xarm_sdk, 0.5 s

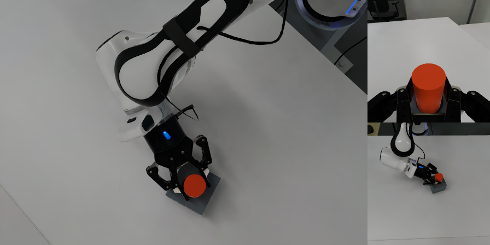R 677 159 114, 16 89 -43, 98 -19 -1, 46. Camera 732 187 984, -15 -17 -97, -74 67 0
arm.set_servo_cartesian([677.1, 159.2, 114.3, -178.1, -64.6, 77.5])
arm.set_gripper_position(455)

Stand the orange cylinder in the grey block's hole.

arm.set_servo_cartesian([671.3, 200.2, 120.3, -179.4, -64.8, 76.5])
arm.set_gripper_position(52)
